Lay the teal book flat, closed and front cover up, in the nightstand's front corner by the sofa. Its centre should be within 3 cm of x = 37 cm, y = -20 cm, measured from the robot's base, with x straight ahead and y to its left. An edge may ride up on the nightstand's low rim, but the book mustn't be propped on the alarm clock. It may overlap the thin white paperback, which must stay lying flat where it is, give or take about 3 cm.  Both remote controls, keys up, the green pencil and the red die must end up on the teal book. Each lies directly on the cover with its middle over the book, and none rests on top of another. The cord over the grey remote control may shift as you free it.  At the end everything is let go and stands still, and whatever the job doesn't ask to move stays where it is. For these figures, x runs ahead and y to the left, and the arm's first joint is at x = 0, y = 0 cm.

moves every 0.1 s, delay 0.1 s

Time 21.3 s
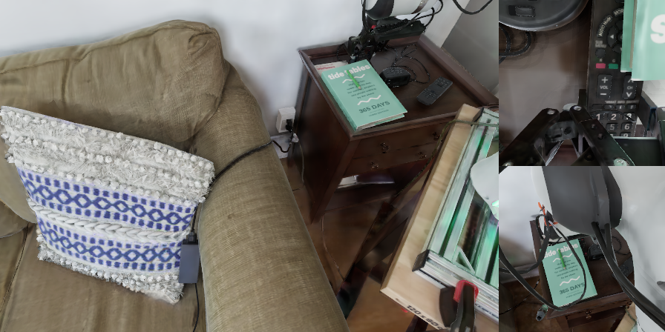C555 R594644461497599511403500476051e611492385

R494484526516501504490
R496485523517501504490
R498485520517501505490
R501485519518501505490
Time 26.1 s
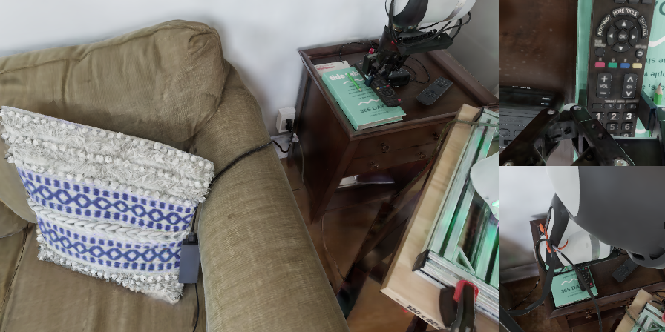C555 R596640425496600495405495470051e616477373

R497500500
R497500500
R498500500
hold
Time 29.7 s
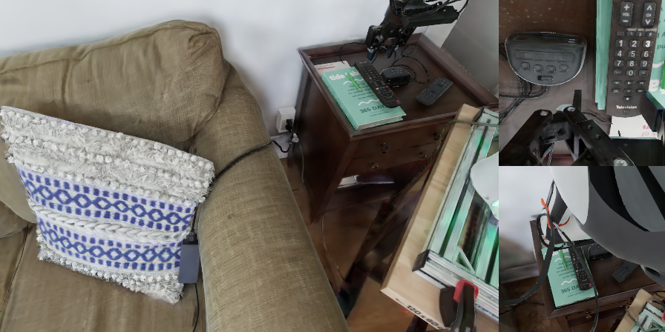C555 R601627446495600506403497476059e618475371

R535506576510505500500
R531516575510504500500
R528523573509504500500
R522524561508503500500
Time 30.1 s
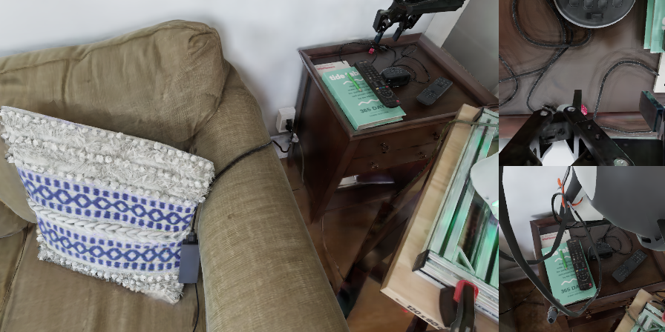C555 R611627466497599515402499482059e620481377

R517523550506502501500
R510516533505501501500
R505509521503500501500
R502504512
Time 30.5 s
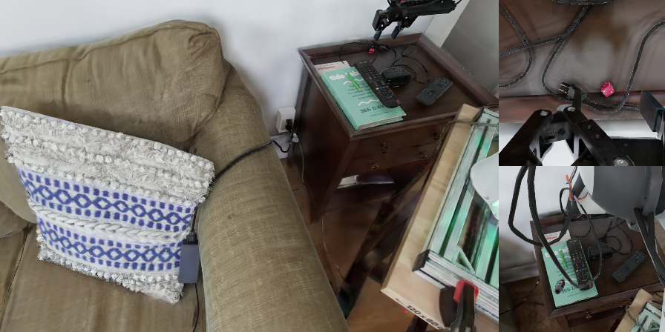C555 R615633477497598518401500484059e621488384

R501500507
R501499505
R501500503
R501500502
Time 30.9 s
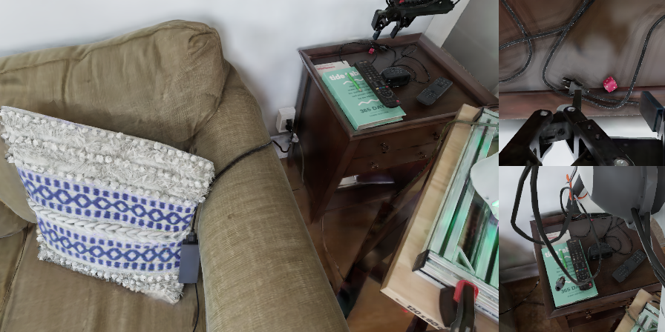C555 R615633478497598519401500484059e621489385

hold
hold
hold
hold
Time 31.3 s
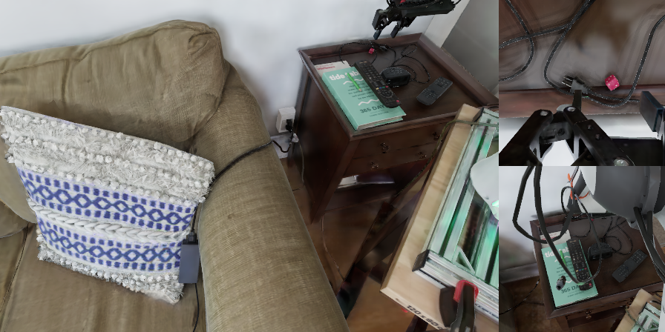C555 R616633479496598520401500483059e622489385

hold
hold
hold
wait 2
R500500500500500500470
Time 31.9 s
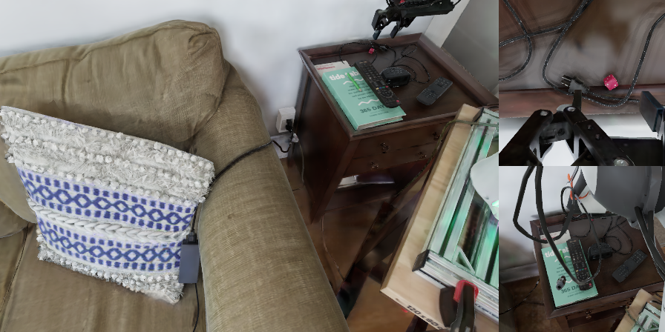C555 R615633479496598520401500483059e622490385

R500500499500500500470
R500500500500500500472
R500500500500500500483
R500500500500500500493
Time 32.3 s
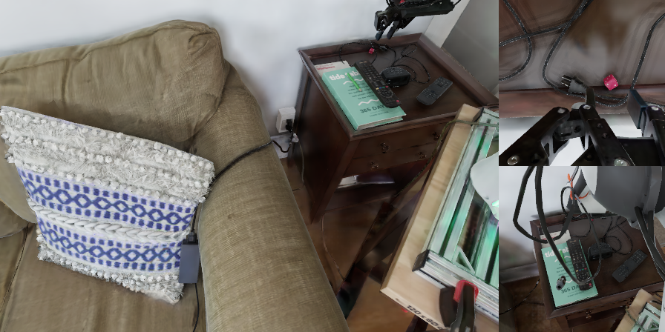C555 R615633479496598520401500483029e622490385

R500500499
R500500500
R500500499
R500500499
R500500499
R500500499
R500500499
R500508502
R501516504
R500526507
R499532510
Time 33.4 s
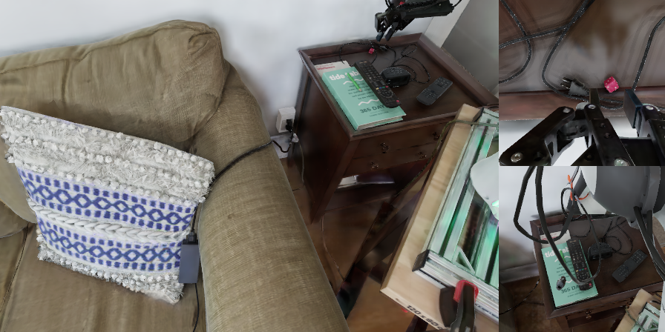C555 R616636478496598520401500483029e622491387

R493529510
R487524509
R487519508
R489515509
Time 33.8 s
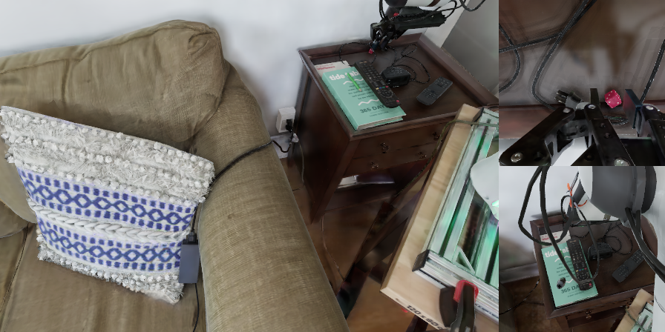C555 R614644479496598519401499483029e621497390

R493514510
R496514510
R498510509
R498507508
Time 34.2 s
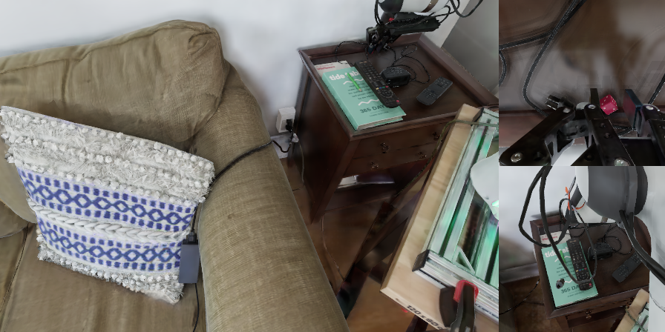C555 R613647479496598520402499483030e621499391

R498504507
R498501507
R498501506
R498501506
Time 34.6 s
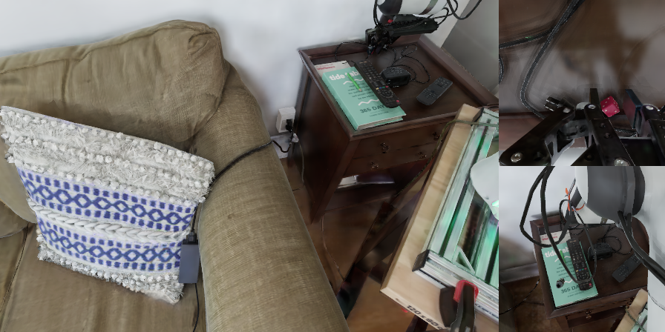C555 R613648480496598520402499483030e621501392

R498501504
R498501503
hold
hold
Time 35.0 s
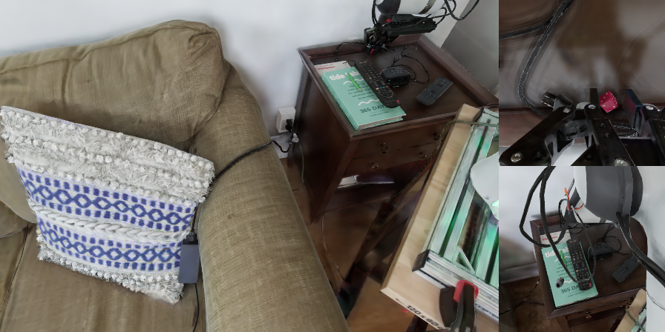C555 R611648481495598520401499483030e620501392

R502500499
R503500499
R502500498
R501500498
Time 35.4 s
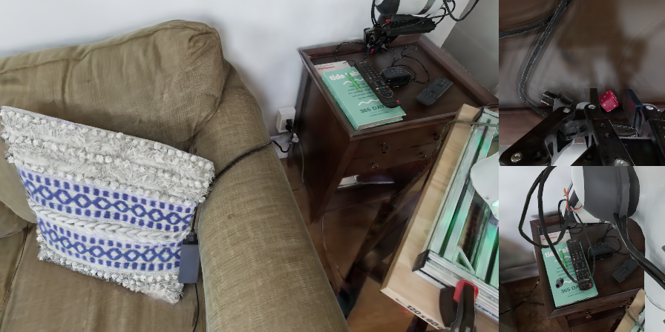C555 R612648482496598521401500483030e620502393

hold
hold
hold
hold
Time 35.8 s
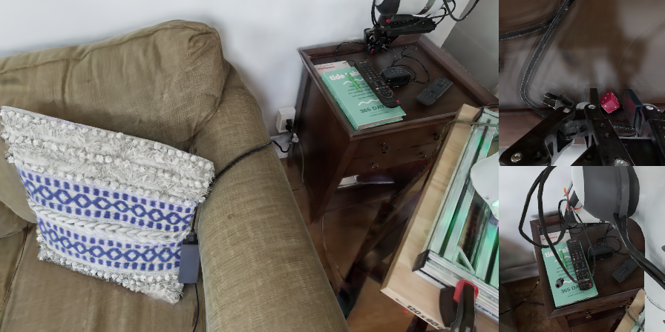C555 R612648481496598520401500483030e620502393

hold
hold
R500499500500500500470
R500499500500500500470
R500499500500500500473
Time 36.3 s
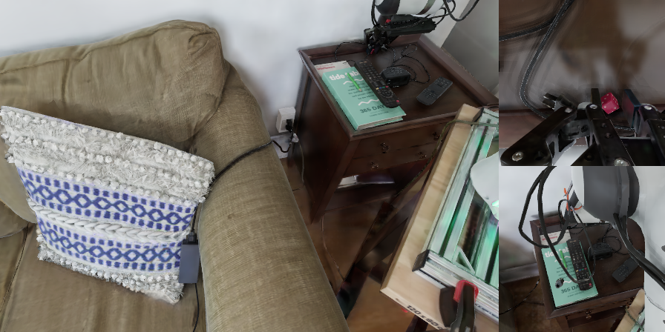C555 R612648481496598520401500483019e620501393

R500499500500500500481
R500499500500500500481
R500499500500500500481
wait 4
R501489498
R501479496
R502460491
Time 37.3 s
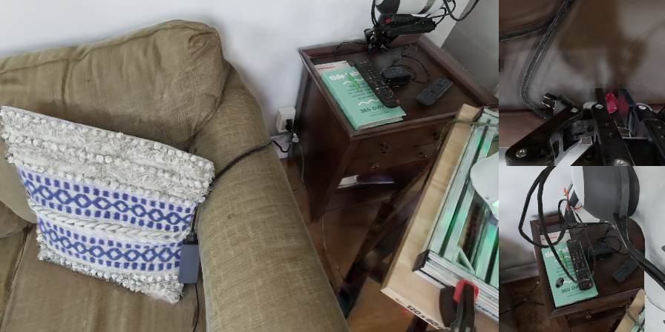C555 R612647481496598519401499483019e620500391

R502443487
R496440471
R491443456
R482457431
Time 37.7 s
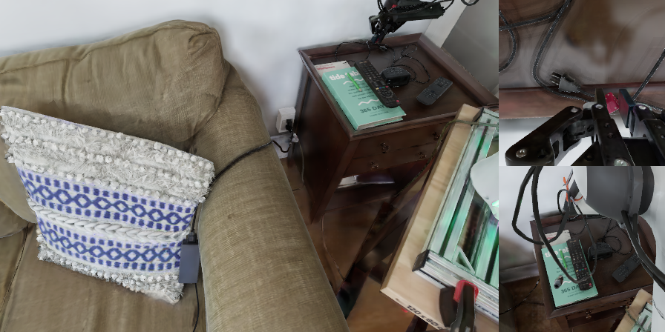C555 R611633480496598521401499484019e619490385

R475469412
R472477403500505500490
R471480400502511500490
R475485407503525500490
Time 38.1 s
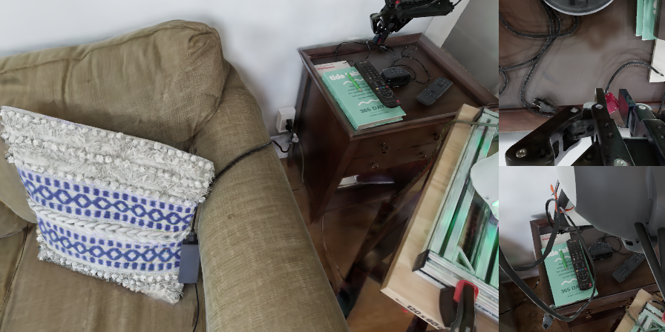C555 R603626457497598518401500487019e614478373

R477489415503537501490
R479493424504546502490
R480497430504550502490
R482499434505553502490
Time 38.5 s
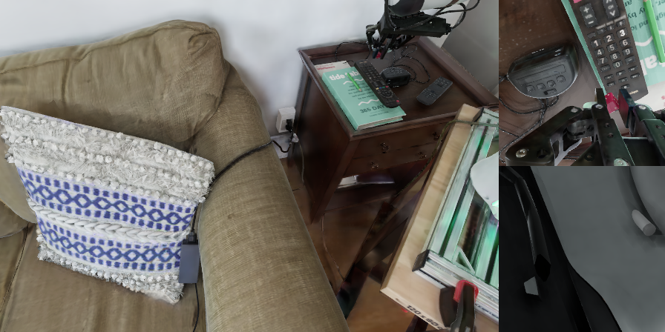C555 R595625434505598518404500529019e601471358

R484501437505553502490
R485502440504552502490
R487503443503551501490
R493513454502541501490
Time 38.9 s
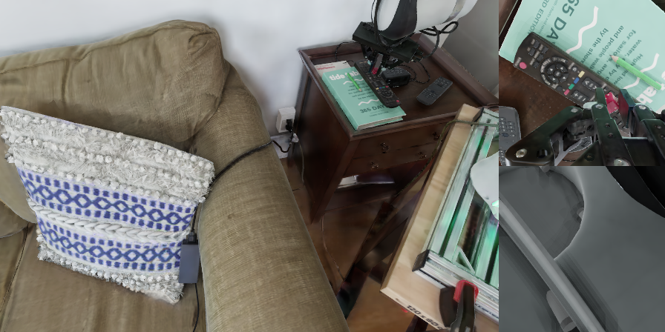C555 R588626415513598516433497574019e590470345

R498522465502531500490
R505534479502519499490
R510541488502510498490
R511539496503504498490
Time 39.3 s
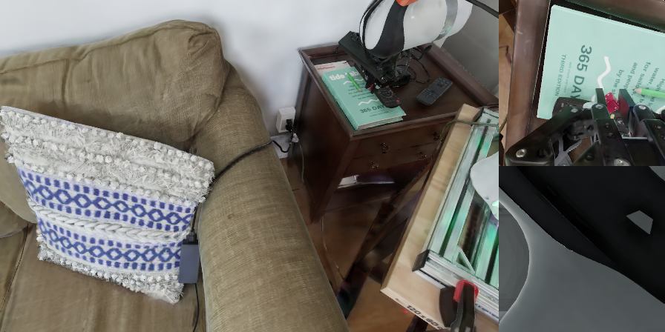C555 R585632405516598512454497589019e583473341

R509534502502501498490
R506523505
R502514507
R501507507
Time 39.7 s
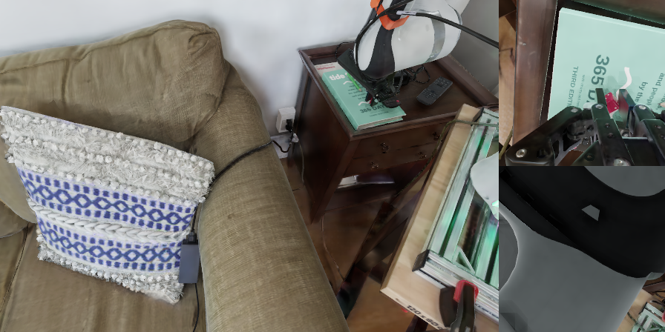C555 R588640403518598511456498590019e580478347

R500504506503499501490
R501503505503498501490
R501503504
R503503503
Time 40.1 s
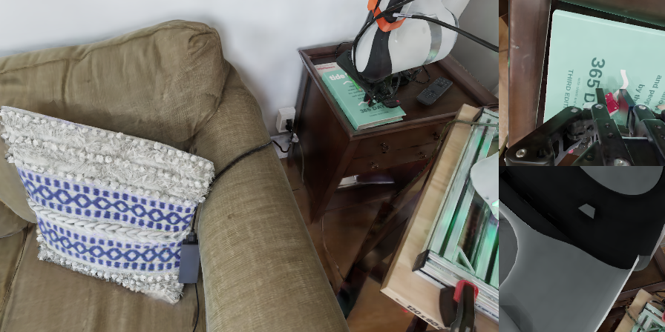C555 R587640404517598513456496590019e579479348

R503502502
R502501501
hold
hold
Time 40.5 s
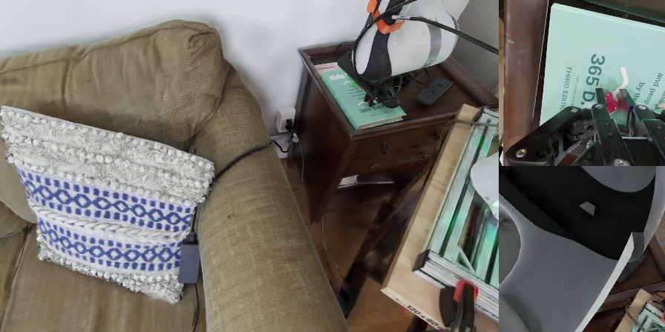C555 R588641405517598514455495589019e579479349

hold
hold
hold
R500499500499501500521
R500499500499501500521
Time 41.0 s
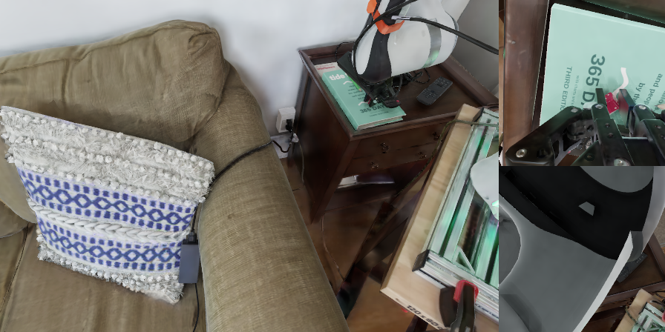C555 R588641405517598514455495589019e579479349

R500499500499501500521
R500499500499500500513
hold
hold
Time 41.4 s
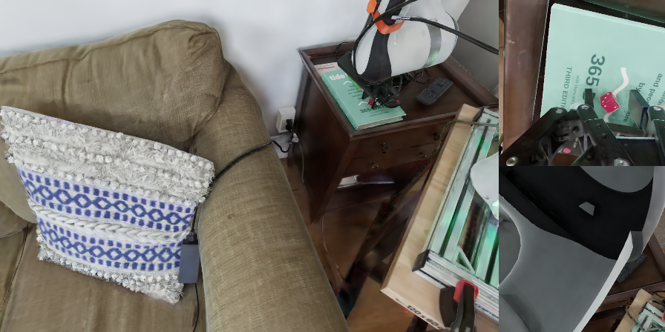C555 R588641405517598514455495589040e579479349

hold
hold
hold
R499500498
